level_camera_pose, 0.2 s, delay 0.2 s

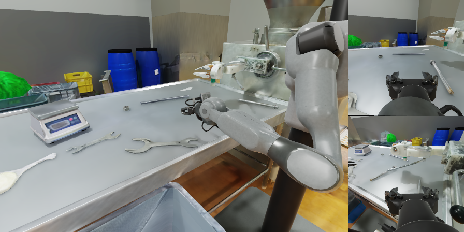R 733 236 1181, -72 58 37, 46 1 89, 89. L 83 362 892, -25 32 91, 96 -4 28, 89. Camera 506, 0 41 91, 100 1 0
R683559545428558537546501589089 L521590473475532591596496528089

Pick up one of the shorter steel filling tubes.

L544602488478538590597496525089
